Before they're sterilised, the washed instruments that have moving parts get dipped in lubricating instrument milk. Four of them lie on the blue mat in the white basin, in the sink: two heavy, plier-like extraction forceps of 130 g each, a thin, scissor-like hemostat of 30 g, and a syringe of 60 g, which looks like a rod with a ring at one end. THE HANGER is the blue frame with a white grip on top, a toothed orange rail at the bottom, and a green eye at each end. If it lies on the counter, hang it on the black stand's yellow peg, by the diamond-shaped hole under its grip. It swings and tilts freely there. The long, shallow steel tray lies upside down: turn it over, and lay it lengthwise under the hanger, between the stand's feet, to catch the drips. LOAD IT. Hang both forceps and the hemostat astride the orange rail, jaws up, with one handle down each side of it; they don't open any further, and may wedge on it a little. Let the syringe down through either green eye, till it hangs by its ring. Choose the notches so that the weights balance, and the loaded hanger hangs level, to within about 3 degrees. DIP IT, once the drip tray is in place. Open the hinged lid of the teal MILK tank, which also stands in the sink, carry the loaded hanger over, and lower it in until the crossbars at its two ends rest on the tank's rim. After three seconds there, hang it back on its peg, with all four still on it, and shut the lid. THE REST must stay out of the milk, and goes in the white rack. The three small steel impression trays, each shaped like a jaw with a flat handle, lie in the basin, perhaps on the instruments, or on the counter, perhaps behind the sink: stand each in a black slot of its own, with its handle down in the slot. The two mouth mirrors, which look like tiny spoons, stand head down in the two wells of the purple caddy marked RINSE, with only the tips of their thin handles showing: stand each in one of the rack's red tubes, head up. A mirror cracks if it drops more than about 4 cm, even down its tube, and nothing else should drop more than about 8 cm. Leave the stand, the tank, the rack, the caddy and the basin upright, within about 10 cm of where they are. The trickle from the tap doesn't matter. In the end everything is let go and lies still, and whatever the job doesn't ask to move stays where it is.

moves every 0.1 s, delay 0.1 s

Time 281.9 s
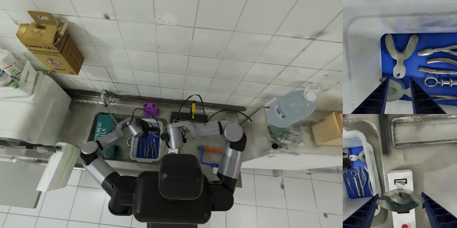C569 R505771313501597524599503483074e567689300 L458816337525596514495516401037e397728283

R500501500
R500503500
R500506500501501500490
R499506498
R499506497
R499506498
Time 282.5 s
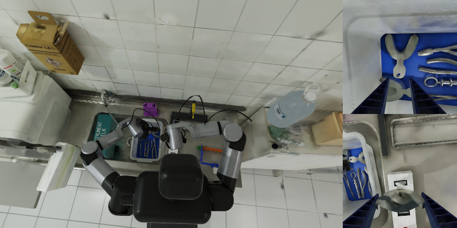C569 R505773313502597525598503483074e567690301 L458816337525596514495516401037e397728283

R500507498
R500506498
R500500500
hold
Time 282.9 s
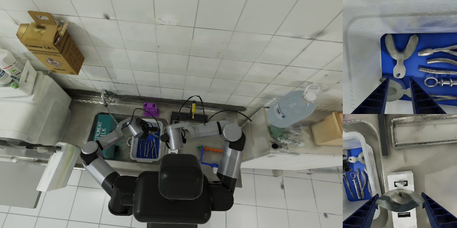C569 R505774313502597525598503483074e567690301 L458816337525596514495516401037e397728283

hold
hold
R500495500
R500490500
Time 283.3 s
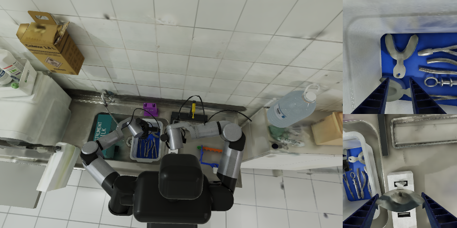C569 R505773313502597524598502483074e567690301 L458816337525596514495516401037e397728283

R500492501
R500497501
hold
hold
